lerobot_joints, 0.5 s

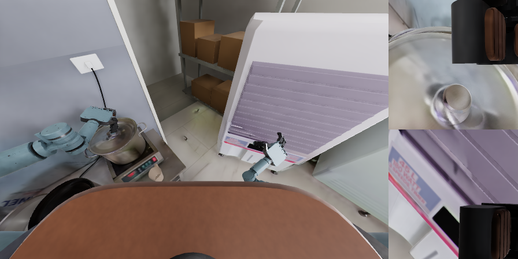R joints 111 -89 30 36 -67 -102 -15, 461 -458 309, 68 20 -71, -22 97 7, 144, tips -79 -43 124, -125 -203 92, -100 -217 86, -14 -81 62, 5 -92 53. L joints -148 -29 -18 114 11 -66 121, 505 522 445, -16 38 -91, 84 54 8, 124, tips -79 54 119, -108 192 102, -83 205 98, -12 82 60, 8 92 53. Torso joints 27. Base. Camera 63 -2 929, 64 1 -77, 0 -100 -1
{"right_j1.pos": 110.9, "right_j2.pos": -89.3, "right_j3.pos": 29.8, "right_j4.pos": 35.9, "right_j5.pos": -66.7, "right_j6.pos": -102.3, "right_j7.pos": -15.3, "right_grip.pos": 100, "right_thumb_x.pos": -78.7, "right_thumb_y.pos": -42.6, "right_thumb_z.pos": 123.7, "right_index_x.pos": -125.1, "right_index_y.pos": -203.4, "right_index_z.pos": 92.0, "right_middle_x.pos": -100.5, "right_middle_y.pos": -217.0, "right_middle_z.pos": 86.2, "right_ring_x.pos": -14.1, "right_ring_y.pos": -81.5, "right_ring_z.pos": 61.7, "right_little_x.pos": 5.3, "right_little_y.pos": -91.9, "right_little_z.pos": 52.7, "left_j1.pos": -148.1, "left_j2.pos": -28.9, "left_j3.pos": -18.4, "left_j4.pos": 113.8, "left_j5.pos": 10.5, "left_j6.pos": -65.9, "left_j7.pos": 121.2, "left_grip.pos": 84, "left_thumb_x.pos": -78.8, "left_thumb_y.pos": 54.0, "left_thumb_z.pos": 118.7, "left_index_x.pos": -107.7, "left_index_y.pos": 191.8, "left_index_z.pos": 102.5, "left_middle_x.pos": -83.2, "left_middle_y.pos": 205.0, "left_middle_z.pos": 97.9, "left_ring_x.pos": -12.0, "left_ring_y.pos": 82.0, "left_ring_z.pos": 60.4, "left_little_x.pos": 8.4, "left_little_y.pos": 92.0, "left_little_z.pos": 53.5, "t1.pos": 26.9, "forward.pos": 0.0, "left.pos": 0.0, "turn_left.pos": 0.0}

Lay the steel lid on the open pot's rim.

{"right_j1.pos": 110.9, "right_j2.pos": -89.3, "right_j3.pos": 29.8, "right_j4.pos": 35.9, "right_j5.pos": -66.7, "right_j6.pos": -102.3, "right_j7.pos": -15.3, "right_grip.pos": 100, "right_thumb_x.pos": -78.7, "right_thumb_y.pos": -42.6, "right_thumb_z.pos": 123.7, "right_index_x.pos": -125.5, "right_index_y.pos": -203.8, "right_index_z.pos": 91.5, "right_middle_x.pos": -100.6, "right_middle_y.pos": -217.2, "right_middle_z.pos": 85.9, "right_ring_x.pos": -14.1, "right_ring_y.pos": -81.5, "right_ring_z.pos": 61.7, "right_little_x.pos": 5.4, "right_little_y.pos": -92.0, "right_little_z.pos": 52.7, "left_j1.pos": -148.2, "left_j2.pos": -28.7, "left_j3.pos": -18.9, "left_j4.pos": 112.9, "left_j5.pos": 10.2, "left_j6.pos": -65.9, "left_j7.pos": 120.0, "left_grip.pos": 57, "left_thumb_x.pos": -76.1, "left_thumb_y.pos": 64.5, "left_thumb_z.pos": 114.1, "left_index_x.pos": -95.3, "left_index_y.pos": 167.3, "left_index_z.pos": 113.1, "left_middle_x.pos": -71.3, "left_middle_y.pos": 179.8, "left_middle_z.pos": 110.1, "left_ring_x.pos": -12.0, "left_ring_y.pos": 82.3, "left_ring_z.pos": 61.0, "left_little_x.pos": 8.4, "left_little_y.pos": 92.1, "left_little_z.pos": 53.7, "t1.pos": 26.9, "forward.pos": 0.0, "left.pos": 0.0, "turn_left.pos": 0.0}
